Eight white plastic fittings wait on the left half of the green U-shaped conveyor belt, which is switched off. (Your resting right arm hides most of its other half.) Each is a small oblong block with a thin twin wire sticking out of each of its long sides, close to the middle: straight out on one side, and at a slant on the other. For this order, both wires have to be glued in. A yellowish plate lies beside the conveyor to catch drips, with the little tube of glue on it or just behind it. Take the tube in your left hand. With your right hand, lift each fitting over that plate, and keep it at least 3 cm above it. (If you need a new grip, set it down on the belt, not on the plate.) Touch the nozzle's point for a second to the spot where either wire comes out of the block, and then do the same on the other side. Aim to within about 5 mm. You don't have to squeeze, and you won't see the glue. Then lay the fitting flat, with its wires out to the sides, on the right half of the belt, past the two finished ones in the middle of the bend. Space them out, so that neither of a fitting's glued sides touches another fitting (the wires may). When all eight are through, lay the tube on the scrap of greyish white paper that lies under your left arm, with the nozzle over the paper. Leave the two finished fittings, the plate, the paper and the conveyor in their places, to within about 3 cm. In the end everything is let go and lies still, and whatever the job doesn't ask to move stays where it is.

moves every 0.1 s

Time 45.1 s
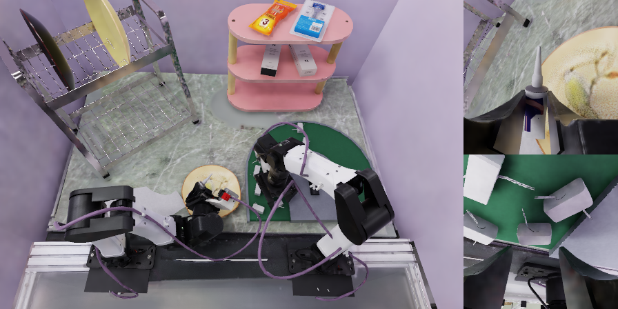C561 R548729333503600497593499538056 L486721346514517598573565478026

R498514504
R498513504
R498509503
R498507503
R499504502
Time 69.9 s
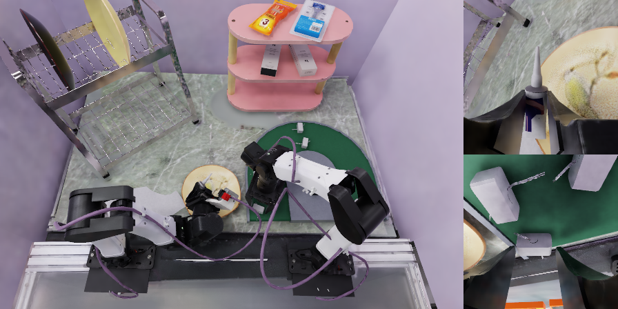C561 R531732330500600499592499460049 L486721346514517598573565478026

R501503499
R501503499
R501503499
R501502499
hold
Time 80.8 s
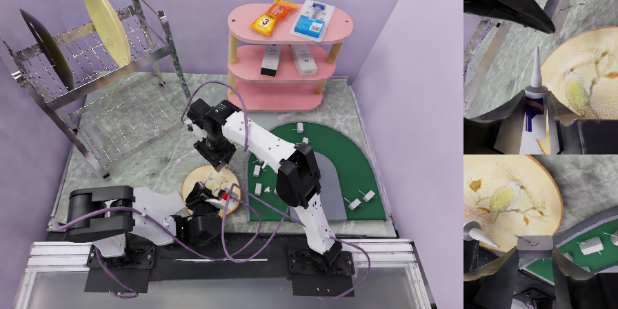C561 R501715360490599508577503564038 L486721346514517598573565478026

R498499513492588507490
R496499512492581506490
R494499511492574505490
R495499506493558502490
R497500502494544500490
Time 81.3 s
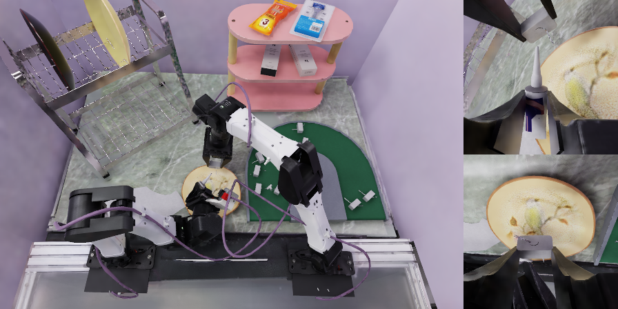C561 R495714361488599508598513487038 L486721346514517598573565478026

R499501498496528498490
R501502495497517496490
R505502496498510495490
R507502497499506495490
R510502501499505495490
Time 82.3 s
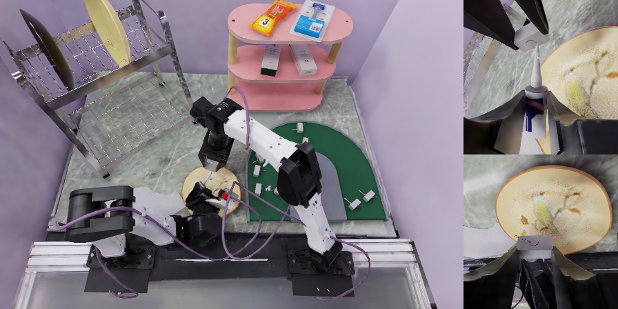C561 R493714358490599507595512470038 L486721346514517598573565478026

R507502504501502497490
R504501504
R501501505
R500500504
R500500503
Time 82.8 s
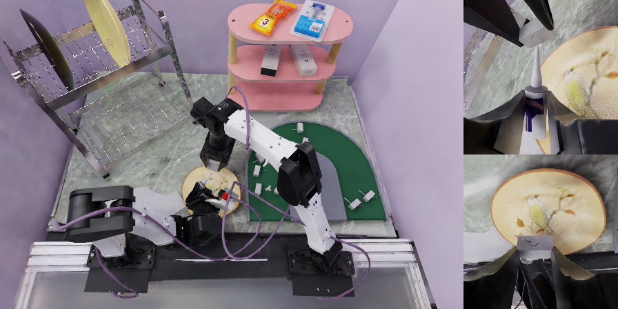C561 R494715359492599507595510469038 L486721346514517598573565478026

R499500502
R499500502
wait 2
R498500496500499500490
R496500492499498499490
R495501489499497499490
R494501486499496498490
R494502486499496498490
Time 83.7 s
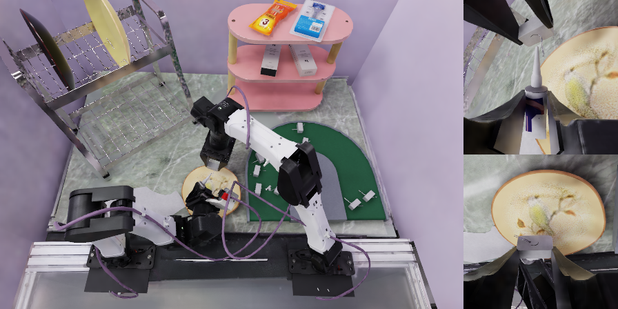C561 R494714359492599508595510469038 L486721346514517598573565478026

R494501485499496498490
R495501488499497499490
R497501491
R498501493
R498501493
R498501493
R498501493
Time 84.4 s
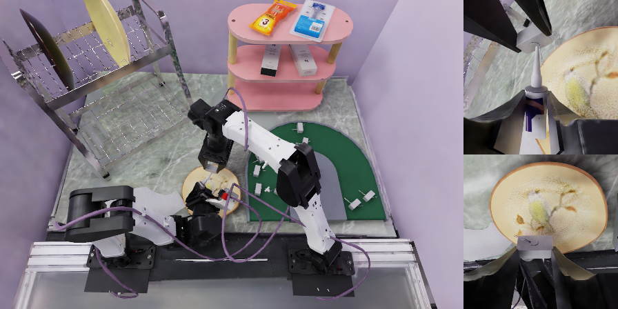C561 R493714357493599507595509471038 L486721346514517598573565478026

R498501494
R499501495
R500501497
R501501498
R501501498
R501501498
R501501498
R501501498
R501501498
R501501498
R501501498
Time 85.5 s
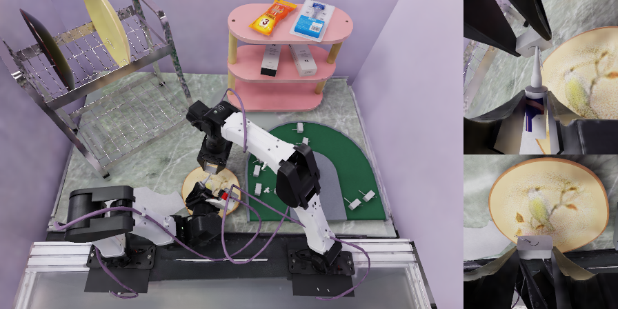C561 R492715356493600507596508472038 L486721346514517598573565478026

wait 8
R502499503500501500490
R505499507500502500490
R509499512500504500490
R512499516500505500490
R512499516500505500490
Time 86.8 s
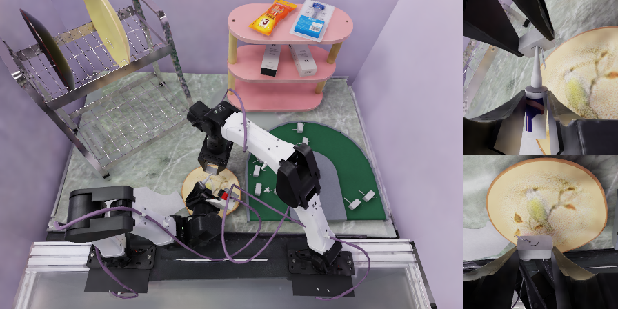C561 R493715356494600506595508471038 L486721346514517598573565478026

R513499517500505500490
R510499515501504500490
R506499512501503501490
R504499510
R504499510
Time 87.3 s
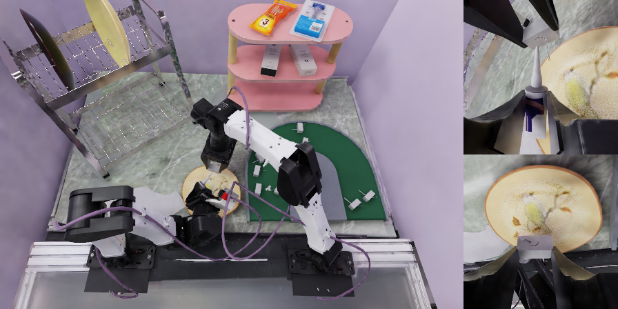C561 R495715357494600505595507469038 L486721346514517598573565478026

R504499510
R504499510
R504499509
R502499507
R501499504
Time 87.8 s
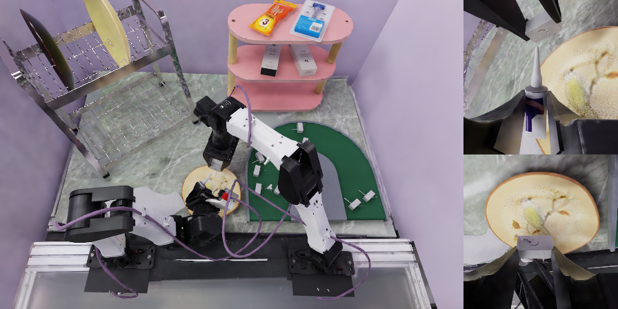C561 R496715359494600505594507467038 L486721346514517598573565478026

R499499502
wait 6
R498499499
R497498498501499500490
R494498495500498500490
R493497493500497500490
R492497491500497500490
R490497488500496500490
R490497487500496500490
R490497488500496500490
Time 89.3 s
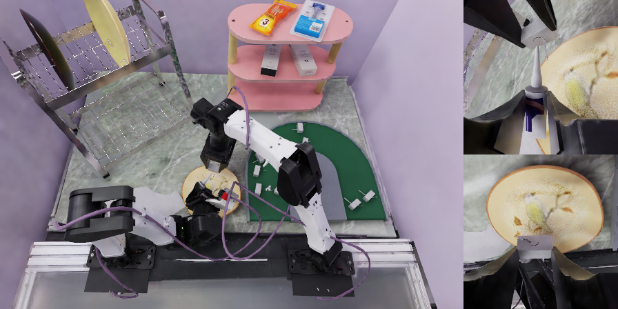C561 R494715357493600506595508469038 L486721346514517598573565478026

R493497491500497500490
R494497493
R496497494
R496497495
R496497495
R496497496
R497497496
R497497496
R497498496
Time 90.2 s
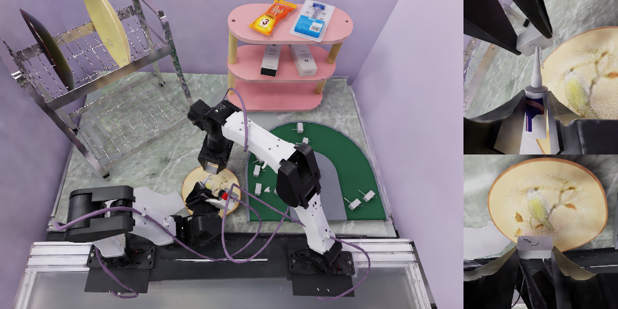C561 R493714356493600506595509471038 L486721346514517598573565478026

R498499497
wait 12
R504500504
R507500508
R517500520
R526501531
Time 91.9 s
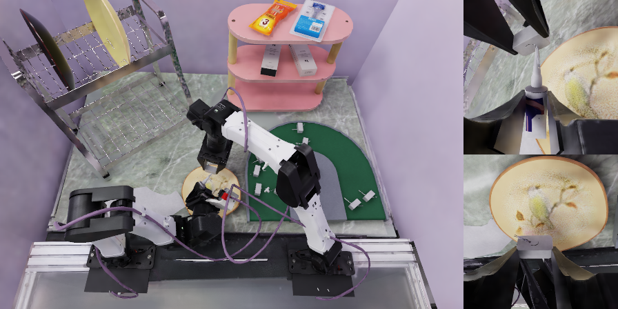C561 R493713356493600506595509472038 L486721346514517598573565478026

R544503541499497499490
R558505550500495499490
R574509547500489498490
R583509540500484497490
R589510530500477497490
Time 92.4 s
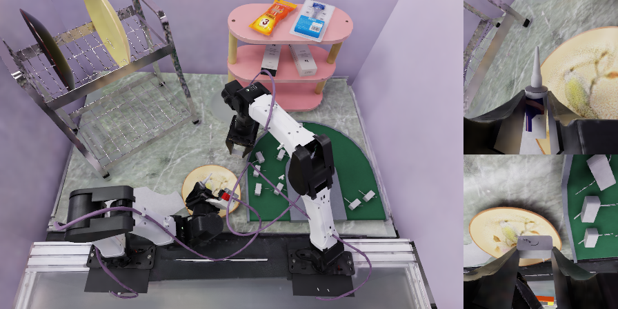C561 R517714371495600503596506474038 L486721346514517598573565478026

R590506527501473498490
R591504519502469498490
R593505514503467498490
R594507505502464498490
R594507502502463498490
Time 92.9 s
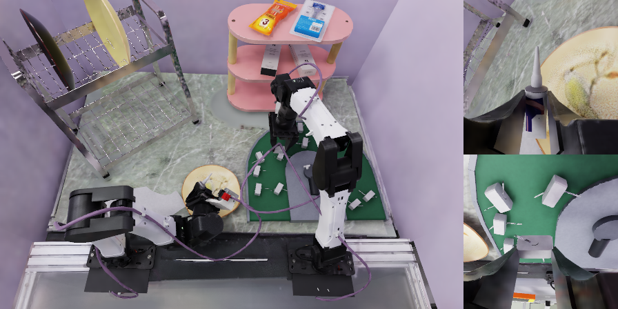C561 R553714375497600500600503503038 L486721346514517598573565478026

R593507495502462498490
R592508487502462498490
R590509478502463498490
R589508474502463498490
R582508470503466498490
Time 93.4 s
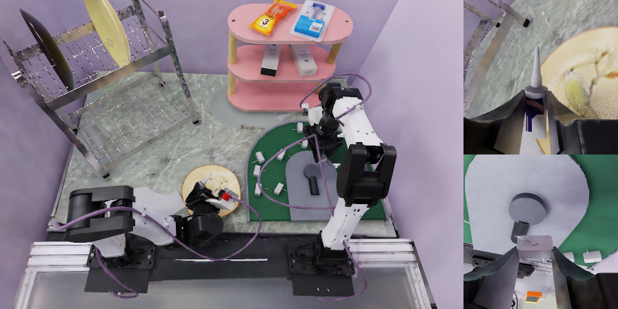C561 R587714365497600497593503537038 L486721346514517598573565478026

R575509466502467498490
R564513465501471497490
R557515466501474497490
R545526475501480498490
R536535482501485498490
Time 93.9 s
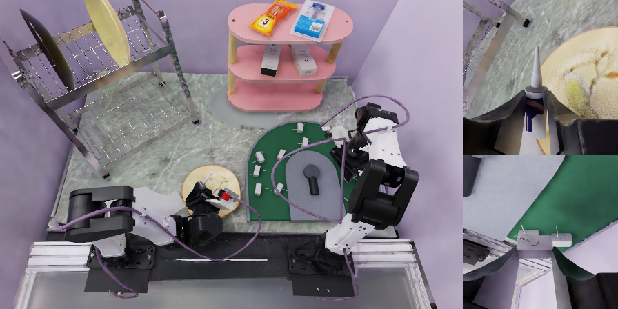C561 R607717350498600497581503559038 L486721346514517598573565478026

R523539493501489498490
R515539500502492498490
R512531505503495498490
R511526505502497499490
R510520504
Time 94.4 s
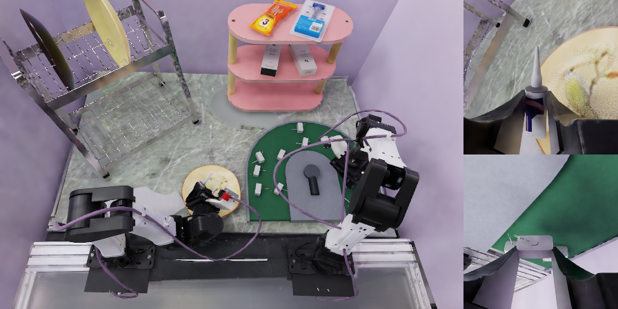C561 R610725350499600500576501564038 L486721346514517598573565478026

R509517502
R508516498
R507516497
R506516496
R506516495497499501490
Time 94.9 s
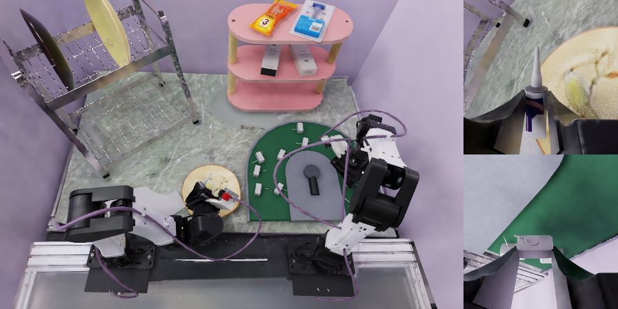C561 R611727350500600500576500565038 L486721346514517598573565478026

R505515496
R504509498
R502503501
hold
hold
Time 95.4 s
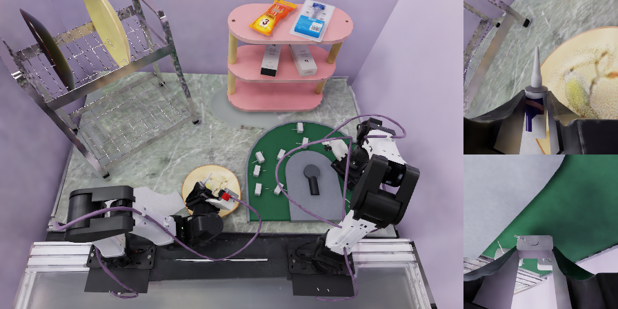C561 R612730350499600499575501566038 L486721346514517598573565478026

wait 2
R500502499
R500505498
R500508498
R501509498
R501508500
